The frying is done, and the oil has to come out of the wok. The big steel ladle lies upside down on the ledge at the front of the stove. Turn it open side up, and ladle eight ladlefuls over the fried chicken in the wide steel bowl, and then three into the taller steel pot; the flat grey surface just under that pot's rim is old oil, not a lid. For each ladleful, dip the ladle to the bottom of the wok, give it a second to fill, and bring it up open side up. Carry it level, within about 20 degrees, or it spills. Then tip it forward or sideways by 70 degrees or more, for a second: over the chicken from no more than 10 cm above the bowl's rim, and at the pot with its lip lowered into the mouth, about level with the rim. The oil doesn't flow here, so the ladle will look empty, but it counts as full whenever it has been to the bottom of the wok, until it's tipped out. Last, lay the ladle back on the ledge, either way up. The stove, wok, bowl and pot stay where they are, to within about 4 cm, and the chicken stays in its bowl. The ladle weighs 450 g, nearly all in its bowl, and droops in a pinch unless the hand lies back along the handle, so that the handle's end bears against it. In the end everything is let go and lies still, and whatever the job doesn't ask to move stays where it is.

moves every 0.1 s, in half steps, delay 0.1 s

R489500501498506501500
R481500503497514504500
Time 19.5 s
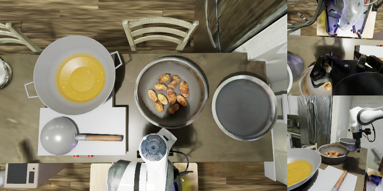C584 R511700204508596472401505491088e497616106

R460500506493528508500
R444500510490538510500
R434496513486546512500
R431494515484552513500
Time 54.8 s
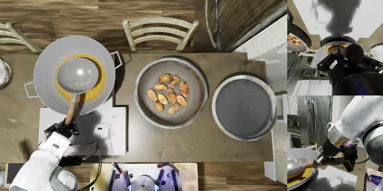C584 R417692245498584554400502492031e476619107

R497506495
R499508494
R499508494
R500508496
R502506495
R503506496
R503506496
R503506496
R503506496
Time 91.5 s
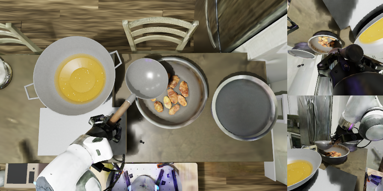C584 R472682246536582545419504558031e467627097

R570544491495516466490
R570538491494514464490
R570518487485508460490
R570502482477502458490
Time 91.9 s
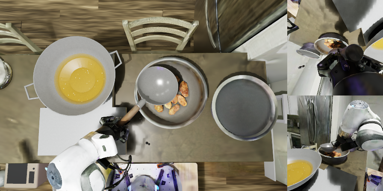C584 R481693243548579537423519561031e464628099

R567484481470496457490
R563472481463492458490
R554464486463490458490
R548458492461488458490
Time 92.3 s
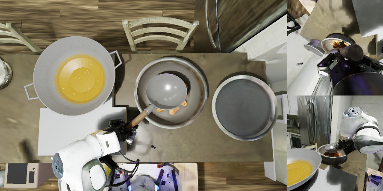C584 R490695237561576524425544549031e462627103

R539454497463488457490
R534452500462488455490
R530450504463488454490
R526448506463488454490
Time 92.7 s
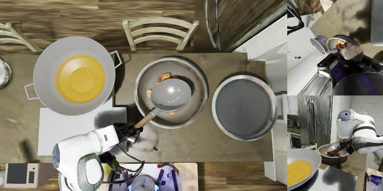C584 R494693235570569516430563534031e462625107

R524448507465488453490
R523448508464490451490
R519448510466490450490
R517448511468490449490
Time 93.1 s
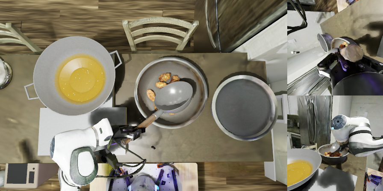C584 R497692234581558509442580513031e460623112

R514448513468488449490
R511448512469488448490e489492547
R508448514474490453490
R505450513480492459490
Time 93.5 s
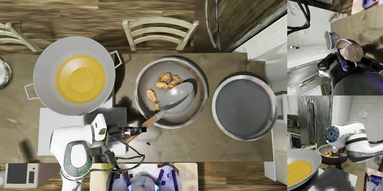C584 R499690234590542507458591493031e459622117

R503452514490496469490
R503452514498500476490
R502452512503502480490
R502450512505502484490
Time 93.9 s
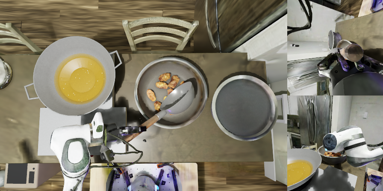C584 R499690234593537507464592486031e459621120

R501452511506502483490
R501452511506502483490
R502460508507502487490
R501474506507502492490
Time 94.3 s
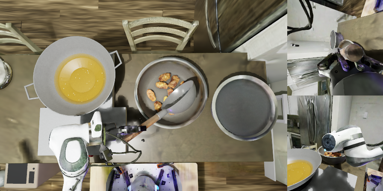C584 R499686235595532507469594486031e459621121

R501488502504502495490
hold
hold
hold
